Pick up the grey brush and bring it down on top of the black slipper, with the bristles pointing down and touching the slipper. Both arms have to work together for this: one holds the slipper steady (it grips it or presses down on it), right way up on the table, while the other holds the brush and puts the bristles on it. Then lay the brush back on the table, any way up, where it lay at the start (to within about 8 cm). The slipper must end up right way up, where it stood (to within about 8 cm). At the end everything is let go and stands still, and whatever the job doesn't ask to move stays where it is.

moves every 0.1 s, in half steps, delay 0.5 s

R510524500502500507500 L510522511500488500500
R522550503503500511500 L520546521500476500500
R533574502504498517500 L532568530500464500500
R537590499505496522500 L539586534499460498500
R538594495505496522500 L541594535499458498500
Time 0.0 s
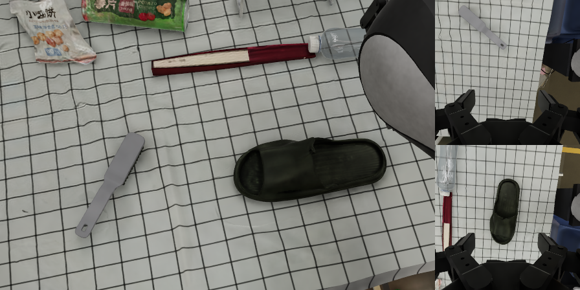C570 R552639319499600500527500404085e586556205 L432640281498600498527499404085e466555169

R536594494505496524500 L537596534499456498500
R534592496507498524500 L535594533499456498500
R533592498507498524500 L535592533499456498500
R535592498505496522500 L535590533499456498500
R535594498505496522500 L535590533499454498500
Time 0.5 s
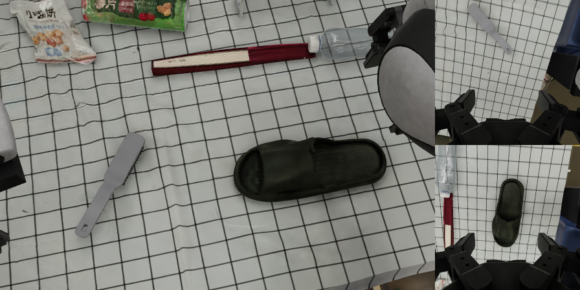C570 R556647320493600502526504404085e588556205 L436647286498600500542501409085e466553173

R535594500505496522500 L535590533499454498500
R535596500505496522500 L535592533499454498500
R531592501504496519500 L534588531499458496500
R525582500502496517500 L530580528499462496500
R518572500503496513500 L527568523499468496500
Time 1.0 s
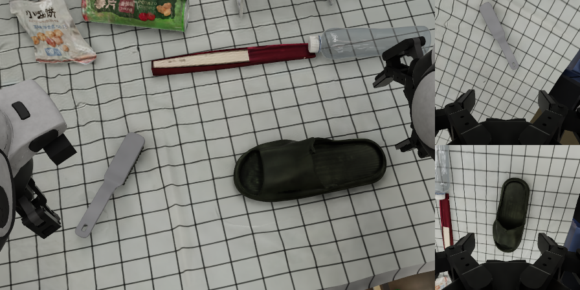C570 R564664320478597507526513404085e591555209 L443663293498600500566501425085e465549187

R510552500502496509500 L519548517499476498500
R508544500501496506500 L517538516499480498500
R506538499501496506500 L515532516499482498500
R506536499501498506500 L512530517499484498500
R508534500501498504500 L512530517499486498500
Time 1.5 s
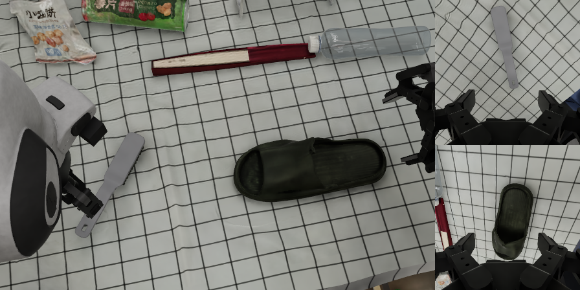C570 R570678321466593510525519405085e594552218 L449677298499600500582501443085e463548200

R508532502501498504500 L511530515499486498500
R508532502 L511528515499488498500
R508532502501496504500 L511528515498488500500
R508528502 L509526513500490500500
R508522502 L506522510500492500500
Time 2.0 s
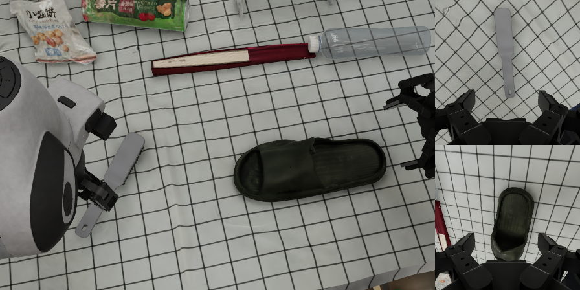C570 R572683321462592511524521405085e596551225 L451681300499600500587501451085e461548207

R505516503 L502516507
R503512503 L501512506
R503510503 L501510504
R503510503 L501510504
R503510503 L501510504
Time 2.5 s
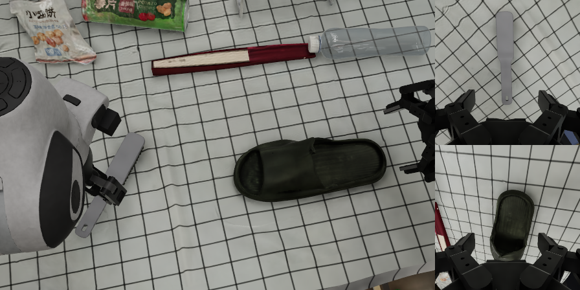C570 R573687321459590511524523405085e597551229 L453684302500600501590500456085e460548211

R502508500 L499508504
R502504500 L500504502
hold
hold
hold
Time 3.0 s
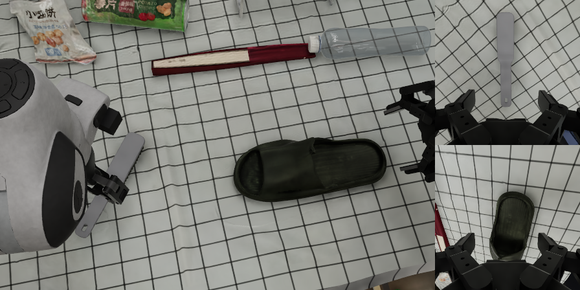C570 R573688321459590511524523406085e597551231 L453685302500600501591500458085e460548212

hold
hold
hold
hold
hold
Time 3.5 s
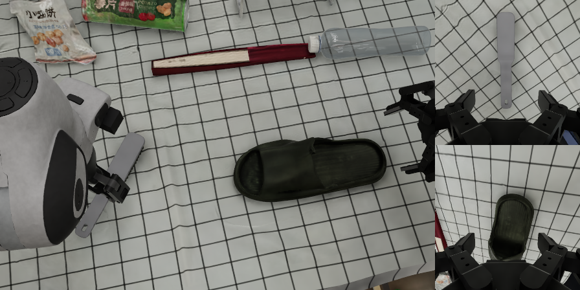C570 R574688321460591511525522406085e597550234 L453686303500600500591500458085e459548214

hold
R492520500501500502460 L508516518500500500483
R487544501501500502460 L516532537500500500483
R485566501500500500460 L526550556498500500486
R488584497497498495460 L531562567499498498495
R498588500496496491460 L534572574
R507586506497496489460e415502648 L532576573497498495500
R514566512499496487460e439506615 L528584564497498495500
R515548514501496488467e464510582 L524586553
R512532511500498490476e481508553 L516572537
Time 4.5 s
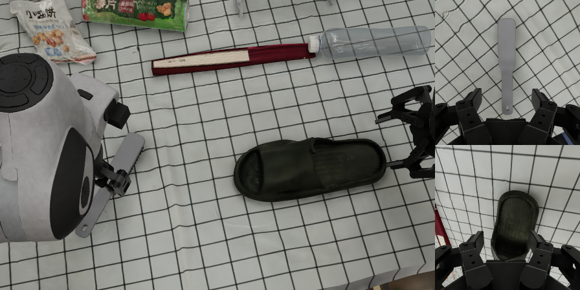C570 R570695321455588513522525406053e598551242 L455689307498600501590503457068e457550220

R505522505499498494486 L509566523
R500516500 L503556515
R499514498 L497550512
R495510497 L498538510
R491514496 L498534508
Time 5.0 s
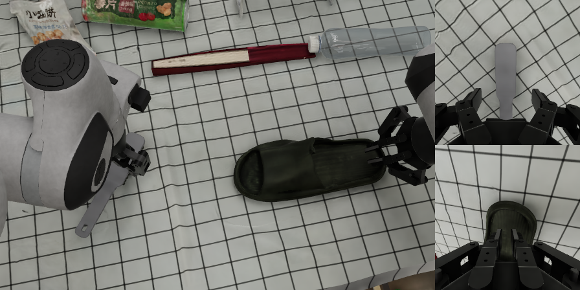C570 R570706322458590512524523406004e593552259 L460701317499600501591501458068e451555237

R489516495 L498530508
R489516495 L497524505
R487518495499496506499 L497518505
R487520495499496506499 L497514505
R488522497 L497510505
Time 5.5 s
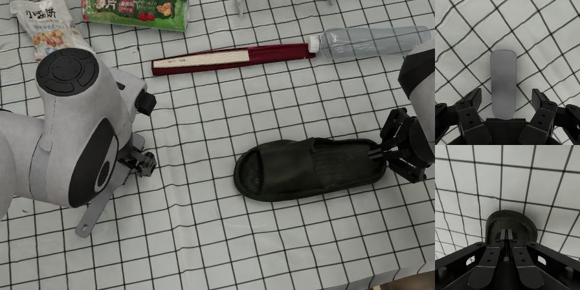C570 R572708322461591512524522406001e594553263 L461709318500600500591500458068e449559244

R486524497 L497510505
R486520497 L497508503500500502460
R484514496 L498506501500500500460
R484510496e518510512 L500504502500500500460
R484508496 L500502502500500500460
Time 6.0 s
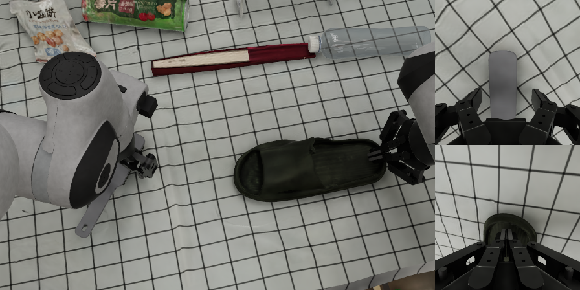C570 R572710322461591512524522405001e598555265 L461711319500600500591500458068e449561246

R484506496 L500500500500500500460
R484506496 L500498500500500500463
R484504496 L500498498500500500466
R486504497 L500498498500500500466
R489504495 L500498498500500500466
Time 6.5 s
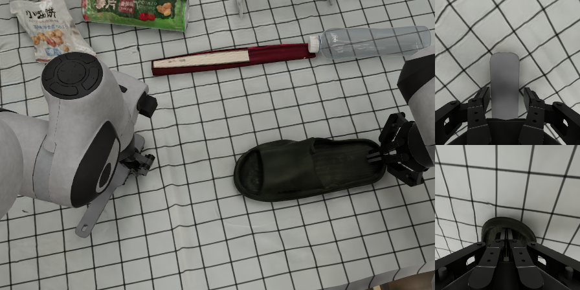C570 R572712322460591512524523406001e602556266 L460712319500600500591500458038e449561247

R491504496
R491502496
R491502496
R491502496
R491502496
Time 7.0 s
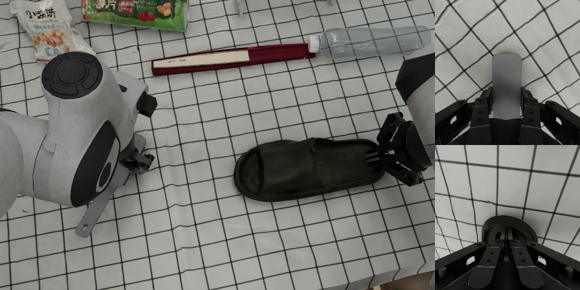C570 R572712322460591511525523406001e602557267 L460712319500600500591500458034e449561247

R491502496
R491502496
R491502496
R491502494
R491502494
R491502494
R491502494
R491502494
R491502494
R491502494
R491502494
R491502494
R491502494 L507472498
R491502494 L515446497
R493502494 L530424497
R493504494 L539410491
R493504494 L548410487
R493504494 L555416484
R493504494 L562428482
R493504494 L570438482
R493504494 L578450482
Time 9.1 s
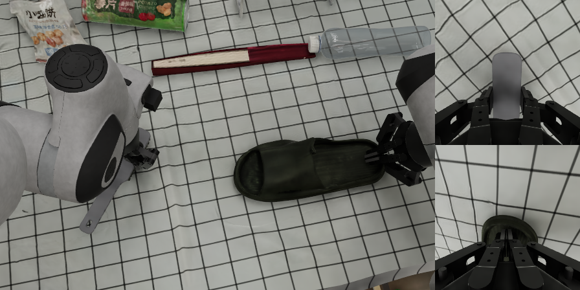C570 R572712322460591511524523406001e602557267 L465705321500600501591500459034e451559243

R493504494e496502507 L582460485
R493504494e494502507 L587470488
R493504494 L589476490494498499490
R493504494 L592482495494496499490
R493504494 L593486500494496499490
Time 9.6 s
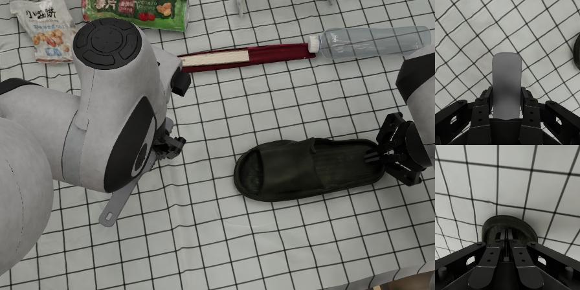C570 R571712322460591511524523406001e602557267 L477693320500600502590501457034e457554234

R493504494 L594490502494496499490
R493504494 L596494504
R493506494 L597498507
R493506494 L597502509
R493506494e494502509 L594504510
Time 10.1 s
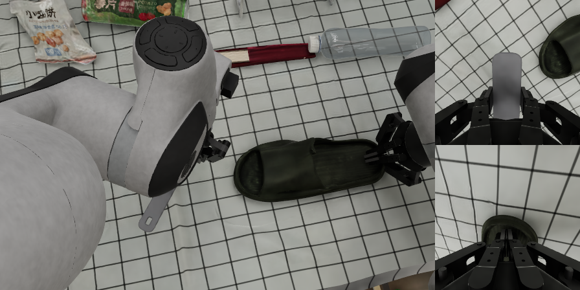C570 R571712322460591511525523406001e601557268 L494689317499600502590501457034e461553232

R493506494e494502509 L594504512
R493506494 L594504512
R493506494 L596504513
R493506494 L591504514
R493506494 L581506513
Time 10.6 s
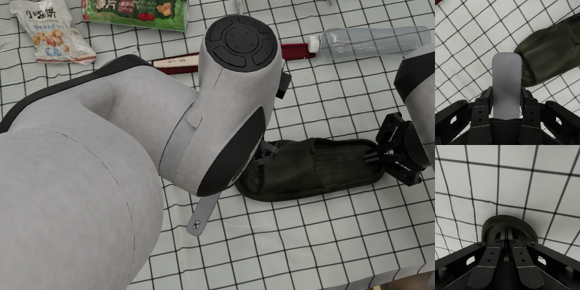C570 R571712322460591511525523406001e601557268 L512687316500600502591500458034e465554233

R493506494 L569506514
R493506494 L544508515
R493506494 L536506515
R493506494 L529506515
R493506494 L530506513
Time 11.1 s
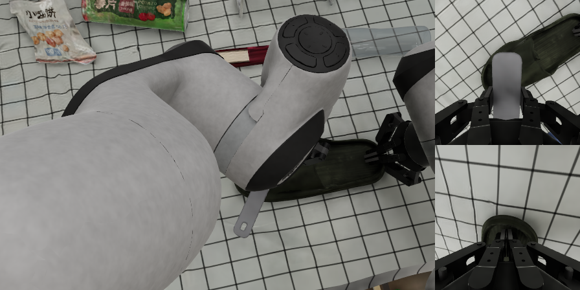C570 R571712322461591511526523406001e600556268 L529686315501600502591500458034e468556238

R494506492 L530506513
R494506492 L528506511
R494508492e498502510 L526504512
R494508492e496502509 L524504512
R494508492 L524504512
